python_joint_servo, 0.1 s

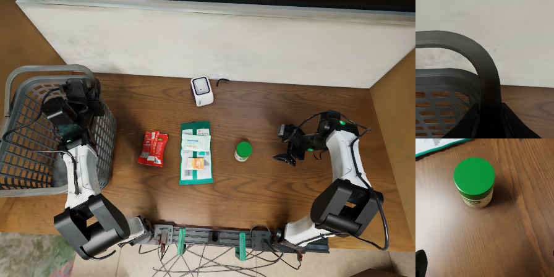R joints -16 102 81 -71 -41 -92, 335 -235 165, 16 62 -76, 97 -24 0, 97. L joints 33 87 65 6 27 7, 437 441 310, 97 9 -25, 9 -100 -2, 17. Camera 26 36 908, 40 0 -92, 6 -100 2
right.servo_j([-0.285, 1.780, 1.421, -1.244, -0.707, -1.604])
right.gripper.move(0.097)
left.servo_j([0.569, 1.520, 1.142, 0.102, 0.469, 0.130])
left.gripper.move(0.017)

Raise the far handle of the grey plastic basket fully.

left.servo_j([0.597, 1.426, 0.999, 0.311, 0.538, 0.037])
left.gripper.move(0.001)
